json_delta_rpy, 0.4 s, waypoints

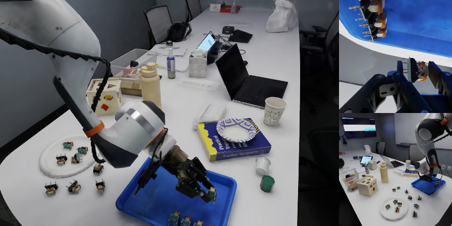R 428 -316 84, -12 -80 -58, 98 -2 -17, 41. Camera 20 -385 641, 76 34 -56, 38 -92 -4

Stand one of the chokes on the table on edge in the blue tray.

{"arm": {"position": {"x": -6.4, "y": -7.5, "z": -3.2}, "rotation": {"roll": 1.7, "pitch": -5.2, "yaw": -2.0}, "grip": 0.00}}
